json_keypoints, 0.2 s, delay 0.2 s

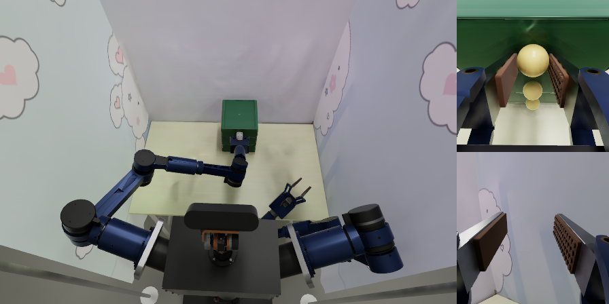R 312 -330 219, 55 -66 51, -65 -72 -23, 46. L 581 -39 192, 81 1 -58, 1 -100 0, 30. Camera -187 -29 1282, 52 3 -85, 4 -100 -1
{"right": {"points": [245.7, -250.4, 157.8, 333.2, -306.0, 226.6, 290.3, -353.4, 211.4]}, "left": {"points": [483.1, -40.1, 262.0, 581.1, -63.8, 192.3, 580.5, -14.1, 192.3]}}

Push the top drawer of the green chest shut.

{"right": {"points": [245.8, -250.4, 157.8, 333.2, -306.2, 226.4, 290.6, -353.2, 211.4]}, "left": {"points": [484.7, -39.7, 261.2, 583.3, -71.3, 192.2, 582.5, -5.8, 192.2]}}
